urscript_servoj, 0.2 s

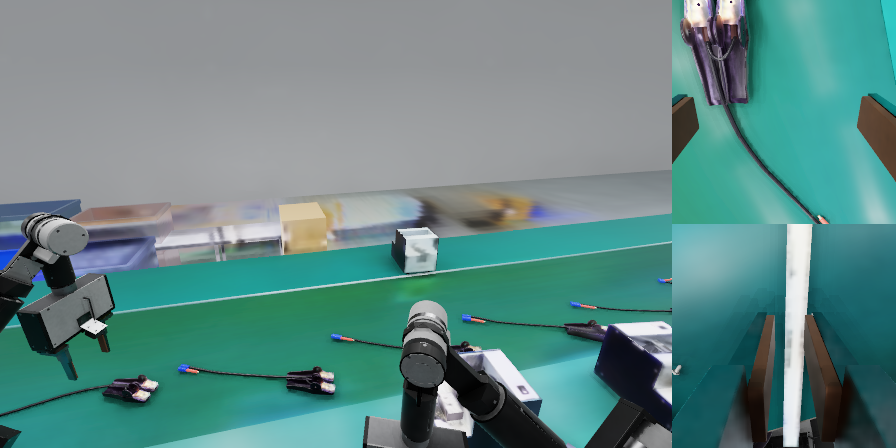R joints 158 -97 -136 -87 56 130 82, 440 -101 32, 2 1 -100, -18 -98 -1, 12. L joints -145 -71 115 -90 -44 132 68, 649 524 146, 0 0 -100, -99 17 0, 70. Torso joints 496. Base. Camera 117 -1 626, 94 1 -34, 0 -100 -2
servoj([2.7598, -1.6867, -2.3750, -1.5147, 0.9821, 2.2709, 1.4302]) # right
rq_move(214) # right
servoj([-2.5348, -1.2310, 2.0009, -1.5691, -0.7659, 2.3018, 1.1831]) # left
rq_move(14) # left
set_torso([0.496])
set_base([0.000, 0.000, 0.0000])

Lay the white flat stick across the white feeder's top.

servoj([2.7577, -1.6795, -2.3942, -1.5139, 1.0074, 2.2622, 1.4614]) # right
rq_move(16) # left
set_base([0.000, 0.000, -0.0002])
